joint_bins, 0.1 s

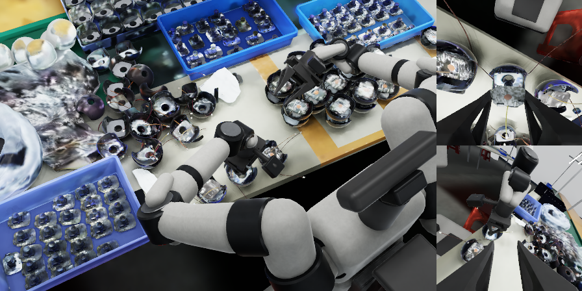R joints -32 55 -44 -69 52 -61 -94, 406 -200 218, -18 94 -30, 84 31 45, 35. L joints -52 21 -78 -94 -40 -4 -72, 368 -52 71, 1 -1 -100, -27 96 -1, 49. Camera -141 409 1282, 42 -31 -85, -59 -80 0

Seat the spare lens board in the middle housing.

128 128 128 128 128 128 128 101 129 128 128 129 127 128 129 109
